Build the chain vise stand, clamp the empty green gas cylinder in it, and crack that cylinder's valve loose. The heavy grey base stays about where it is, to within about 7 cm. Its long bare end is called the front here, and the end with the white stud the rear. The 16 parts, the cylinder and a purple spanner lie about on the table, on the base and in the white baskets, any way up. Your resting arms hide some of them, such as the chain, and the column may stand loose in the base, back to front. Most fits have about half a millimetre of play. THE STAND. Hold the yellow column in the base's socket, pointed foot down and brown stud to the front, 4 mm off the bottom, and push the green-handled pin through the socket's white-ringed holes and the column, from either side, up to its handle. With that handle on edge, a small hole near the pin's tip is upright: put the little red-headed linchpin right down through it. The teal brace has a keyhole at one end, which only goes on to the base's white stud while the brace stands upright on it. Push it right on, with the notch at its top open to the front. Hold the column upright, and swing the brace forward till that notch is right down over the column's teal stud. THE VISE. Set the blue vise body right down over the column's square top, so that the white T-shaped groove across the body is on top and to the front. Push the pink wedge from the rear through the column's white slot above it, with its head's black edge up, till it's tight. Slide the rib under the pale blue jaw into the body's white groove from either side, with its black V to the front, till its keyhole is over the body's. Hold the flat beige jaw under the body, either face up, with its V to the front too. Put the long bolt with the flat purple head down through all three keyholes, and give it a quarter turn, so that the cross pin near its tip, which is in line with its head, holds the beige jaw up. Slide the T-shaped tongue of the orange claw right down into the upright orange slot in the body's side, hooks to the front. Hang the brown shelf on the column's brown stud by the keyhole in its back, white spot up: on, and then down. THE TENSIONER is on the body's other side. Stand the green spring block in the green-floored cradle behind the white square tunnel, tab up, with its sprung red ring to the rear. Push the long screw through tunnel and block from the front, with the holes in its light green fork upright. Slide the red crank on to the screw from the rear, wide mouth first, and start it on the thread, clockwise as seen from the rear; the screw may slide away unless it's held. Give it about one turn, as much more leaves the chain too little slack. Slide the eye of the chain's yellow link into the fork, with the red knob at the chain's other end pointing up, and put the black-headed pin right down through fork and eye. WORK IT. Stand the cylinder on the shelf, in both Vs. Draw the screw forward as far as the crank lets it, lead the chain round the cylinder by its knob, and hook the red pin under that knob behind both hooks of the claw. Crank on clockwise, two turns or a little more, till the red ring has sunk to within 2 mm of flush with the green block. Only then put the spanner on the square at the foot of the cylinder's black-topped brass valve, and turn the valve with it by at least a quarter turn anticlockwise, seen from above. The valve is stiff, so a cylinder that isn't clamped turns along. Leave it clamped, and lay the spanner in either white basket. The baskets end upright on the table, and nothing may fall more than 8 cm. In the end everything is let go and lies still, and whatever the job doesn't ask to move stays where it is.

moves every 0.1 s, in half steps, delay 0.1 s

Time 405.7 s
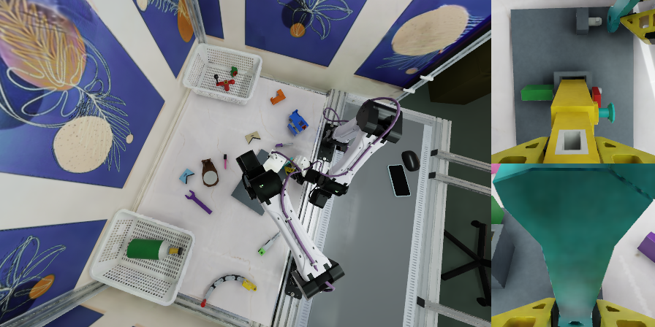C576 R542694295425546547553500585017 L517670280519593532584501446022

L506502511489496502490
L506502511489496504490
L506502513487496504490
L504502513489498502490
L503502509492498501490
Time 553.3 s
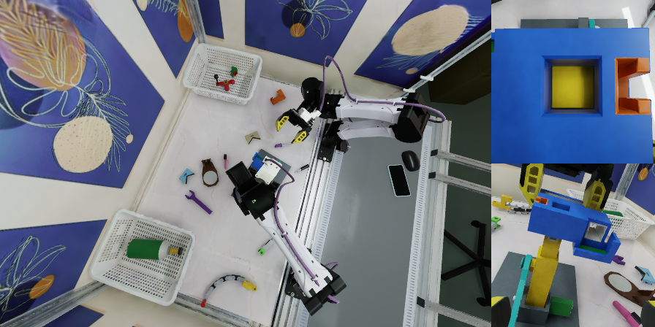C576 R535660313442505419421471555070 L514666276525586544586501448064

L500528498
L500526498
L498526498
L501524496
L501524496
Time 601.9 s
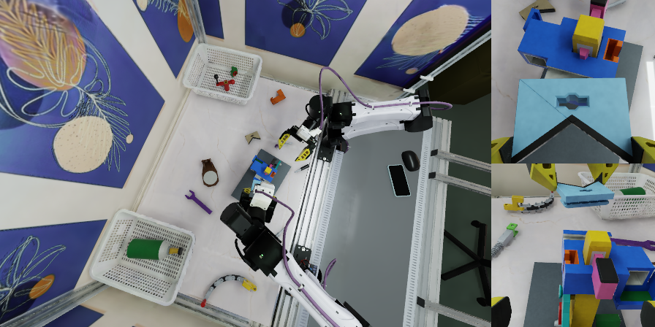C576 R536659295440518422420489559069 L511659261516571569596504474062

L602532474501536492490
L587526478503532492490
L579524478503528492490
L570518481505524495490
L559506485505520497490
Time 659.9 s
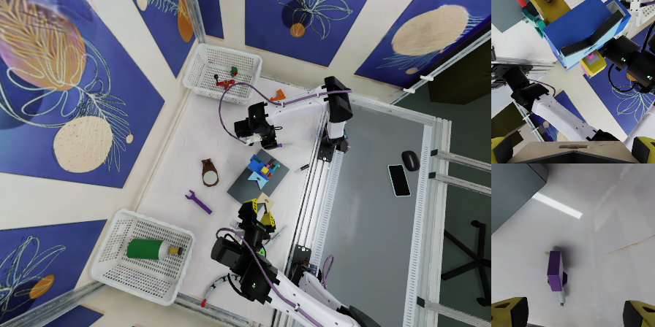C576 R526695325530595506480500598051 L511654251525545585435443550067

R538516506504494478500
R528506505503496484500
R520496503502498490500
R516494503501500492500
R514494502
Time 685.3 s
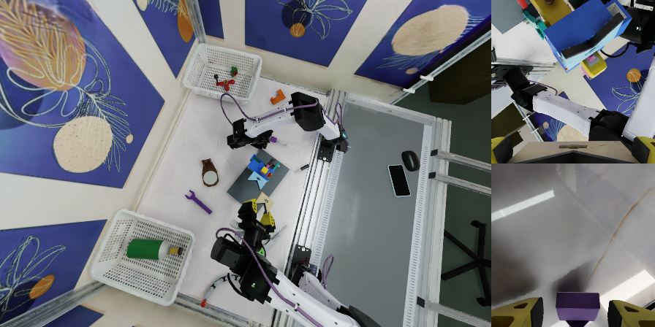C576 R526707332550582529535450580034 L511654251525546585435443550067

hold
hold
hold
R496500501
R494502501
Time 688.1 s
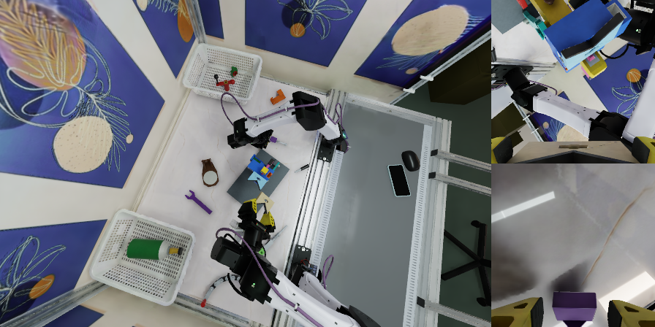C576 R526707332549582529535451580034 L511654251525546585435443550067

R516512503499502492500
R518514503499502492500
R514512500499502492500
R510512500499502494500
R508510499
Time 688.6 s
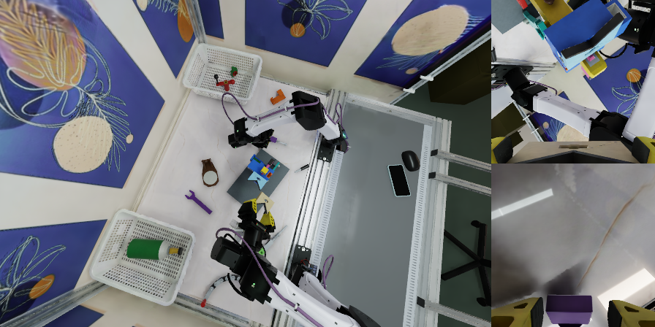C576 R527707333551581529535450579034 L511654251525546585435443550067

R508510499
R508510499
R509510497
R509510497
R507510497
R505508497
R502508498
R502508498
R502508498
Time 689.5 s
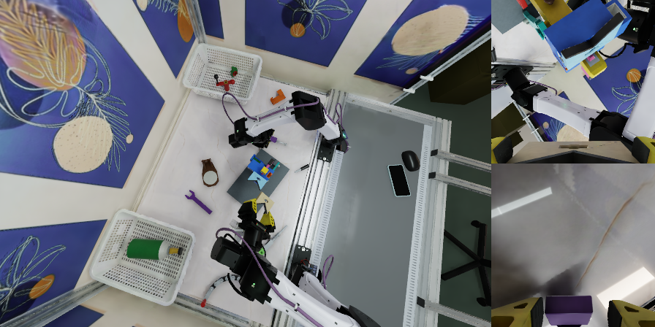C576 R528708333552581529534450579034 L511654251525546585435443550067

R502506498
hold
hold
R500500498500500500466
R500500498500500500466
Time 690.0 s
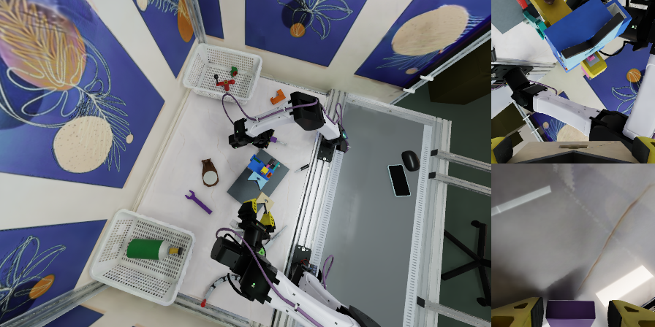C576 R528708333552580528534450579025 L511654251525546585435443550067

R500500500500500500475
R500500500500500500475
R502500500500500500475
R500500500
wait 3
R499478496497498504490
R497456491495496505490
R485426481489492518490
R472396471483488530490
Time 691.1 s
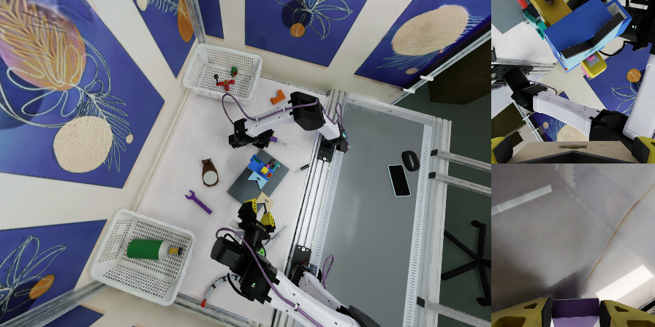C576 R528708332552581528534450580025 L511654251525546585435443550067

R463366464479482541490
R458348457476480549490
R467348452476476547490
R476356449477476543490
R480364450477474541490
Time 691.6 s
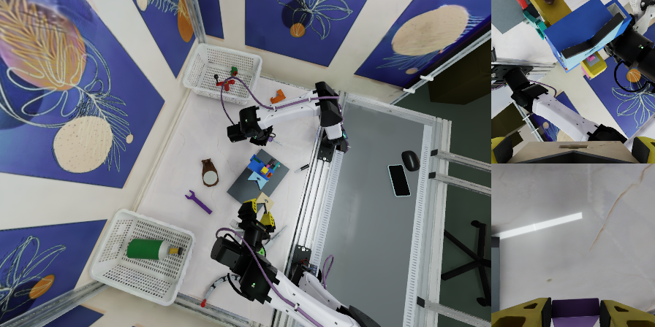C576 R520690326528594520537470588025 L511654251525546585435443550067

R482366448475474542490
R482366448474474544490
R480364446474474546490
R475366441476472549490
R473368439476472551490
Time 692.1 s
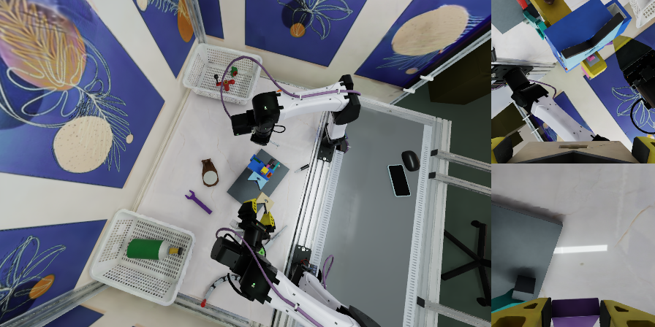C576 R514671318502600509529491595025 L511654251525546585435443550067

R470372436475470553490
R468370436475470555490
R466372436475468557490
R462372433474468559490
R462374433476466559490
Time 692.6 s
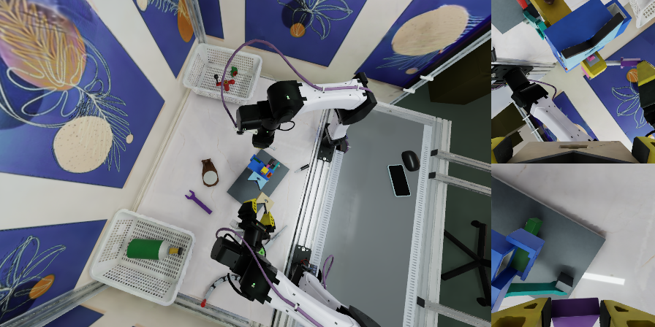C576 R509656308482598496514507599025 L511654251525546585435443550067

R456372432476466561490
R459372430477464565490
R461370431477462567490
R467370430477460569490
R469372430479458569490
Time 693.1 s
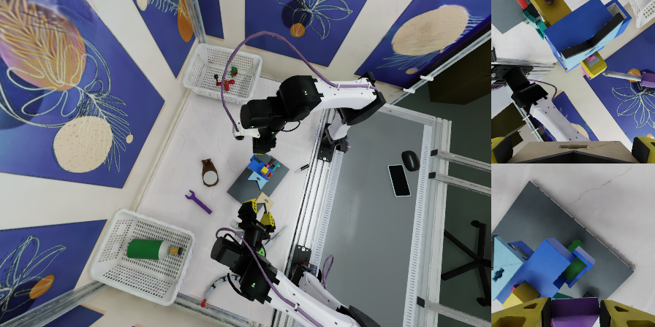C576 R505645298466592481493517598025 L511654251525546585435443550067

R475382429479456569490
R479392430481454568490
R483404430483452568490
R485404431482452570490
R491414430480452572490
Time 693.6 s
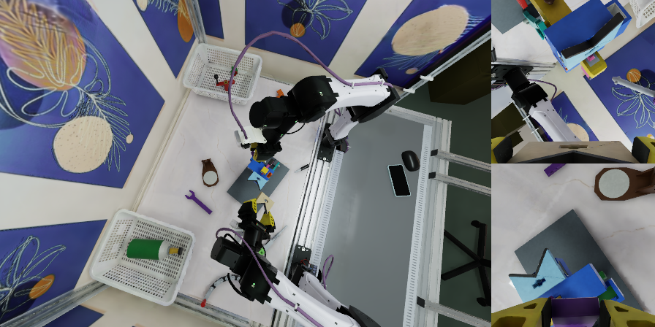C576 R504640289454582466466520592025 L511654251525546585435443550067

R495416430480452574490
R499422433478452573490
R499422433478452575490
R499432431476454571490
R497446429478458561490
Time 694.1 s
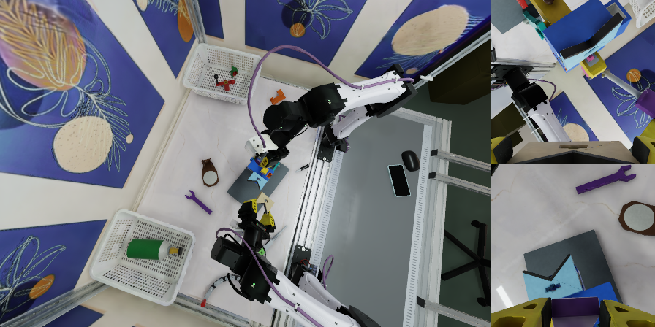C576 R507642284447570452442512581025 L511654251525546585435443550067

R499450433479464551490
R501454441481470541490
R498440451479476541490
R501442458482478536490
R501446460482480534490
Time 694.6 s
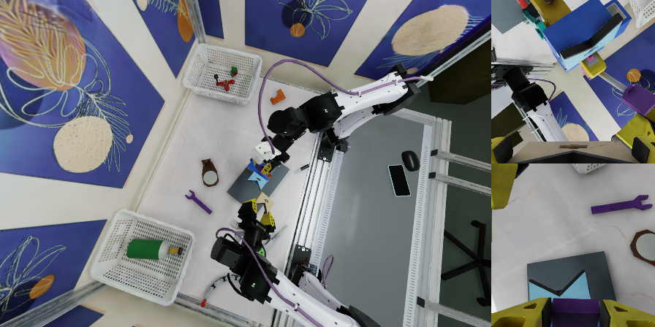C576 R508645279445561443431506572025 L511654251525546585435443550067

R502452462483482530490
R504456464483484528490
R504462464486484526490
R503460468488486524490
R505458470488488522490
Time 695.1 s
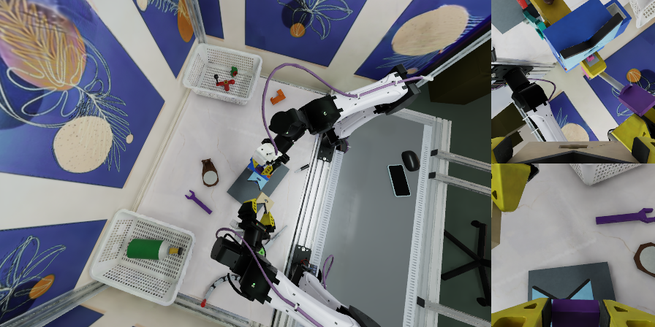C576 R508646277444556439428504569025 L511654251525546585435443550067

R503458472489488520490
R503458472489488518490
R503458472489488518490
R503458472489488518490
R503458472489488518490
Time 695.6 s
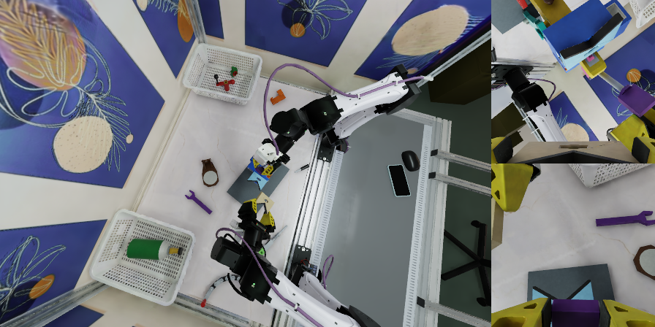C576 R508646277444555438427504569025 L511654251525546585435443550067

R503458472489490518490
R502458474489490516490
R502458474489490516490
R503466484492494513490
R503472494495496507490
R504470503497498504490
R504466511500500500490
R504448511
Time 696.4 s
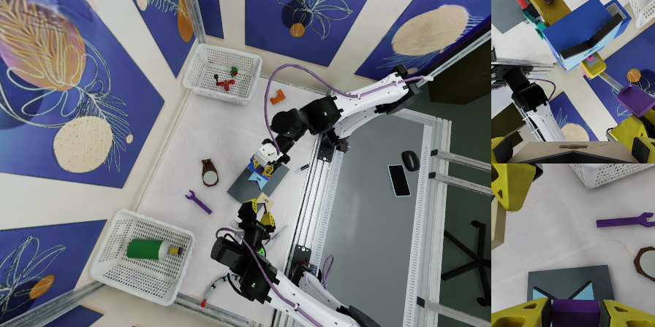C576 R509646277445555438427503568025 L511654251525546585435443550067

R500430510
R495412507499502508490
R493410507498502510490
R492430509499502508490
R492452509499502508490
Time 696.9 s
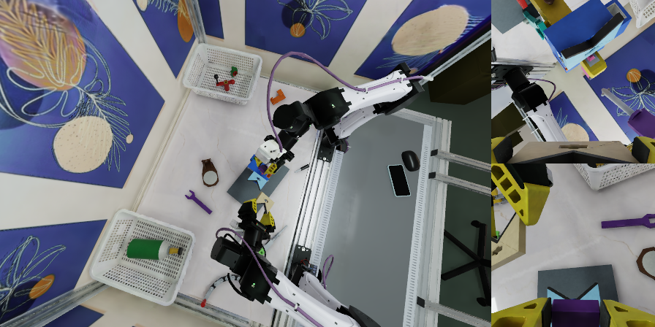C576 R510638277447557437426505567025 L511654251525546585435443550067

R495468507499502506490
R493470507499502508490
R489466506498502510490
R489462506498504512490
R489464504498502512490
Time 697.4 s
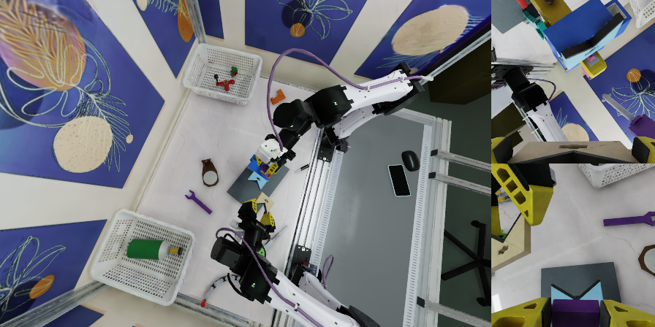C576 R511637277448558437426506567025 L511654251525546585435443550067

R491474507498502510490
R493484507499502506490
R493490505
R496490501
R498494500
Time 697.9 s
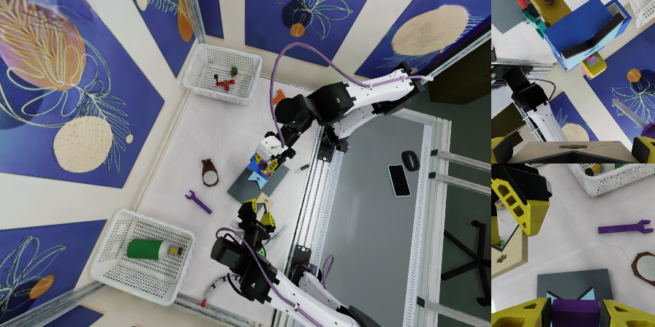C576 R510634278446556437426504567025 L511654251525546585435443550067

hold
hold
hold
hold
hold
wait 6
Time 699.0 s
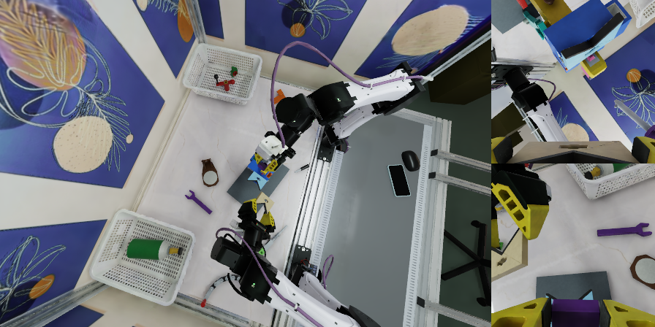C576 R510633278445555437426504567025 L511654251525546585435443550067

hold
R499488492497498504490
R499474484495496507490
R498492477494496511490
R498510475492494511490
R500526474492494509490
R506526477495494507490
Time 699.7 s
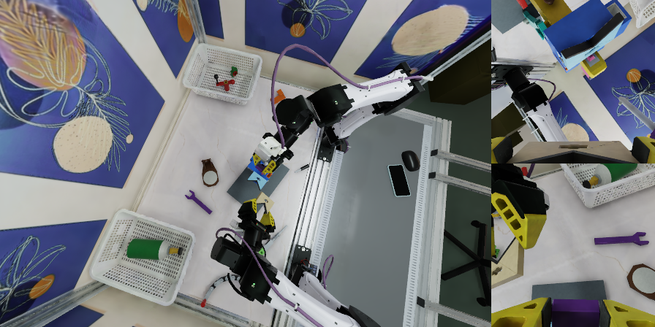C576 R508634276444552436426502567025 L511654251525546585435443550067

R507508481492496509490
R508496487492496511490
R510494489492498509490
R510498489495498505490
R510500489495496503490
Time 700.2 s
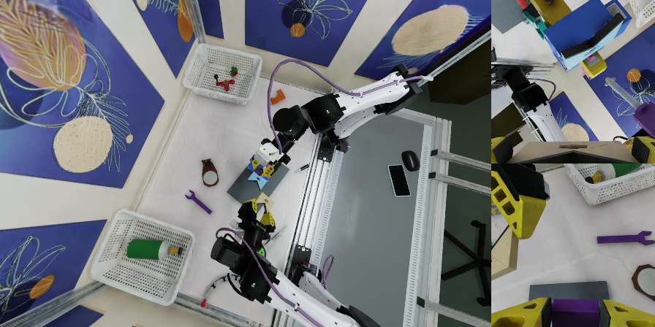C576 R507640275443550435425501566025 L511654251525546585435443550067

R512506490495496503490
R513506492
R513500492
R513490492
R513492492
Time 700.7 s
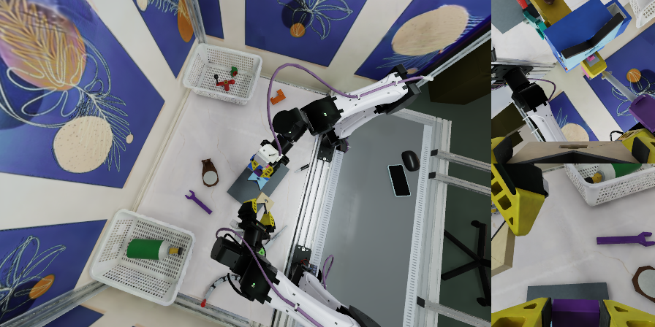C576 R507642275443549435425500566025 L511654251525546585435443550067

R513492492
R515494492
R513494494
R511496494
R505498497
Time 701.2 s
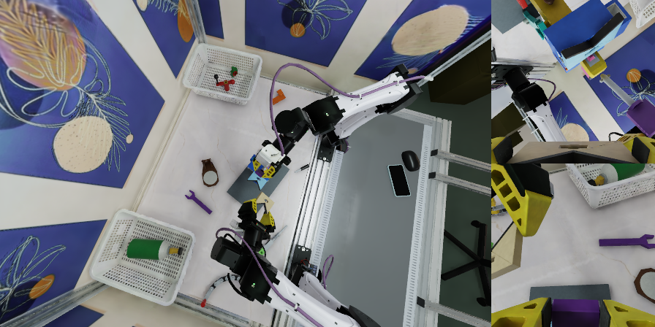C576 R508641274443548433424500565025 L511654251525546585435443550067

hold
hold
hold
hold
R500490500495500503490
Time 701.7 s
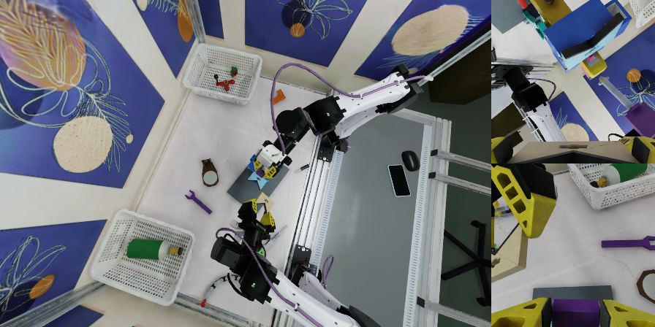C576 R509641274443548433424500565025 L511654251525546585435443550067

R500480500490500509490
R498474500486498514490
R498470500481498519490
R494472499478498521490
R492476499478498521490
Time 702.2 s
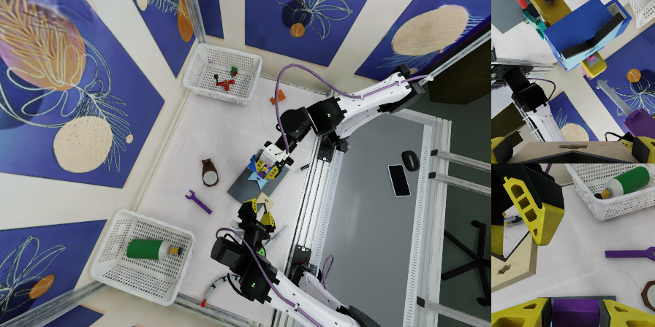C576 R510640272443541429422501563025 L511654251525546585435443550067

R488474502476500522490
R485472504476500522490
R487470504476500524490
R488466502475500526490
R489470504475500526490
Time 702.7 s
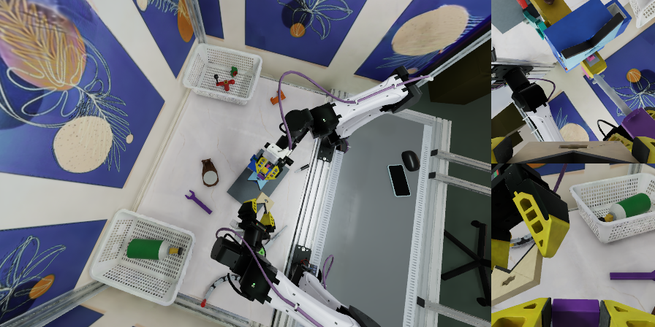C576 R510640272441526423421502561025 L511654251525546585435443550067

R491472507475502526490
R492476511476502524490
R494480513476502524490
R495482515478502525490
R495484515480502523490
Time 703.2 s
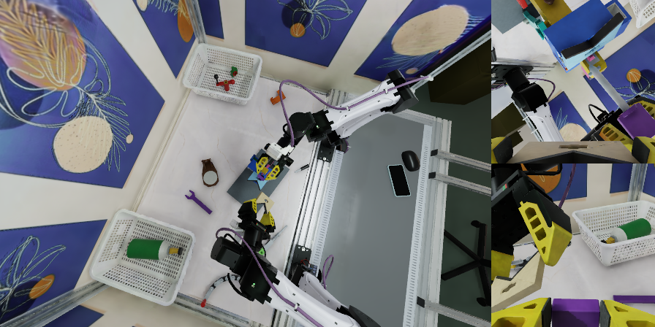C576 R510641272440509420420503560025 L511654251525546585435443550067

R494484513485502520490
R492488511487502516490
R488498510492504511490
R486512510495504505490
R482520509498506502490
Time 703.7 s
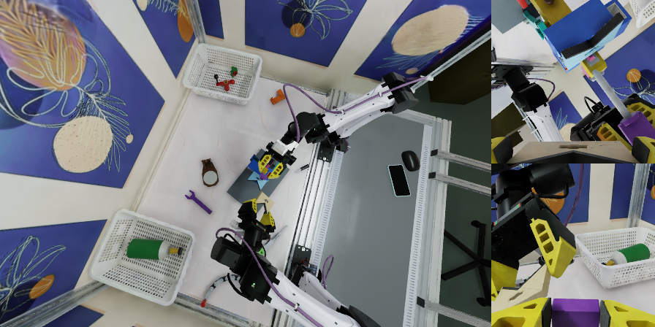C576 R512639273441496419419499559025 L511654251525546585435443550067

R480522509
R480520509500506498490
R480516509500506498490
R480518509501506496490
R480520509501506494490
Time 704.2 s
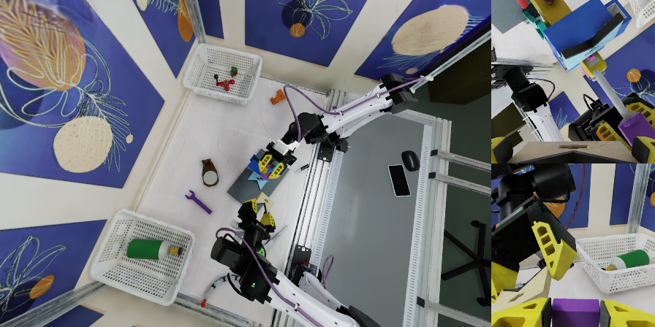C576 R513639273441493419419498559025 L511654251525546585435443550067

R478522509501506494490
R483520507501506494490
R489512506
R493502505
R495498503
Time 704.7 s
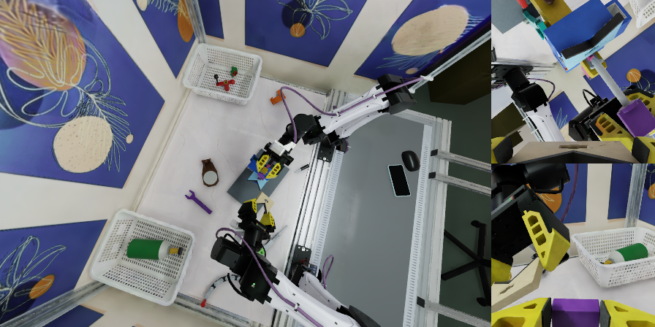C576 R511642273440495420420500560025 L511654251525546585435443550067

R496498501
hold
hold
hold
hold
hold
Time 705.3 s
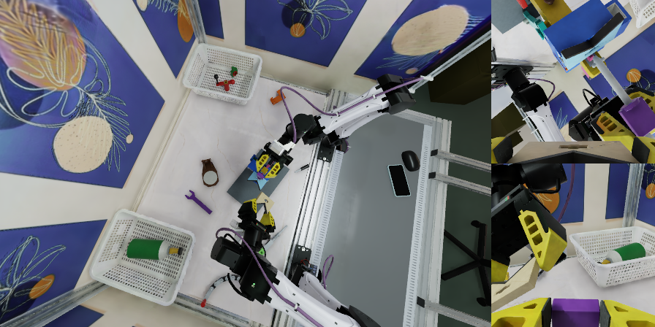C576 R510642274439495421421500561025 L511654251525546585435443550067

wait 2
R500498500502498500490
R500500500504496499490
R500504500504496499490
R498510500505496497490
R498510498505496497490
R501508496505496497490
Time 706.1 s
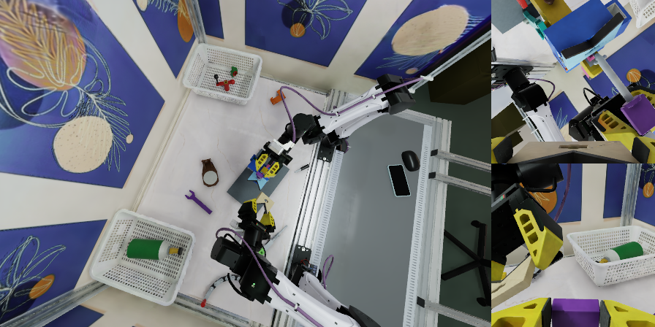C576 R510643274439496421421500561025 L511654251525546585435443550067

R503504496504496499490
R503502496504496499490
R503502496504496499490
R503502496504496499490
R503500496
R503498496
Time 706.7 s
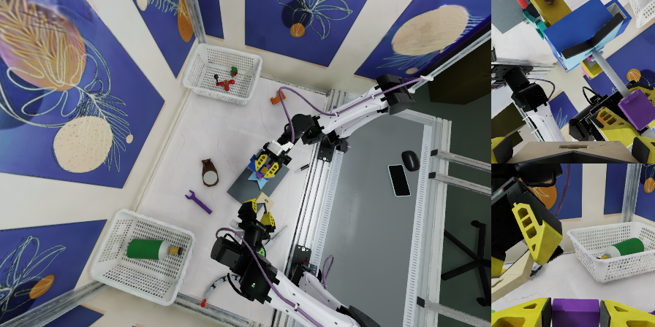C576 R509644274439497421421501561025 L511654251525546585435443550067

R502496498
hold
hold
R502496500
R502496500
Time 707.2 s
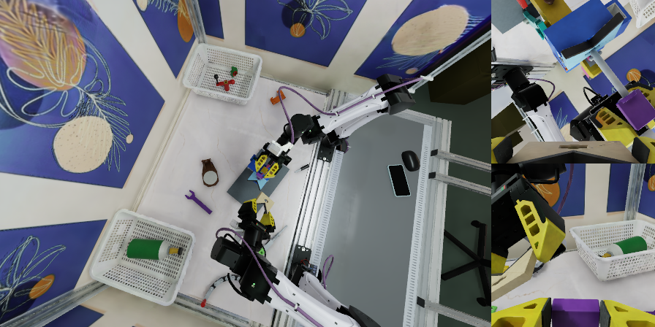C576 R510644274440498420420500560025 L511654251525546585435443550067

R500496500
R500496500
R500496500
R500496500
hold
R500496500
R500496500
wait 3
R500500500
R500504502
R500508502
R500512502
R500518502
R500524502
R500532502
R500542502
R500544502
